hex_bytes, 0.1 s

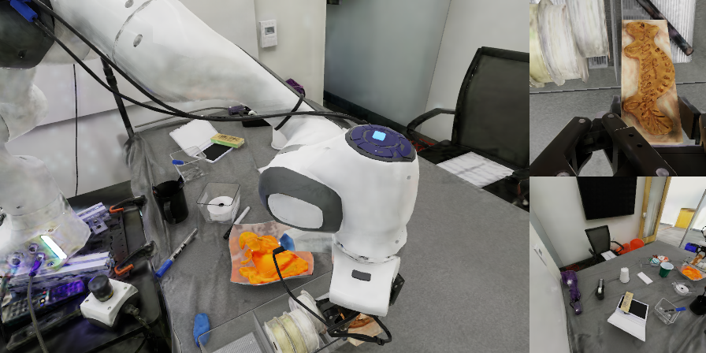R 115 495 276, 2 100 1, 93 -3 38, 51. Camera 588, -4 56 83, 100 8 0

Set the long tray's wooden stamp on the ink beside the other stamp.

800800800800800800DDC
